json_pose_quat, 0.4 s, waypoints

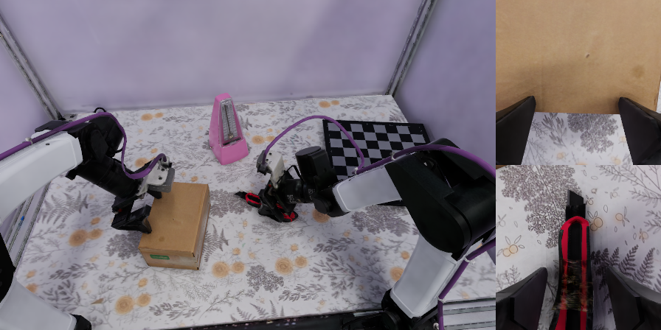R 327 -85 24, 42 72 -56, 86 -50 1, 61. L 266 178 114, -8 -61 -79, -99 14 -1, 83. Camera -125 -4 717, 64 -5 -77, -8 -100 -1
{"right": {"position": [0.327, -0.085, 0.024], "rotation": [0.232, -0.763, -0.441, -0.411], "gripper": 0.061}, "left": {"position": [0.266, 0.178, 0.114], "rotation": [0.242, 0.621, -0.714, 0.216], "gripper": 0.083}}

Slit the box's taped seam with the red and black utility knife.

{"right": {"position": [0.322, -0.089, 0.017], "rotation": [0.228, -0.770, -0.435, -0.408], "gripper": 0.060}, "left": {"position": [0.271, 0.185, 0.085], "rotation": [0.229, 0.619, -0.726, 0.196], "gripper": 0.084}}
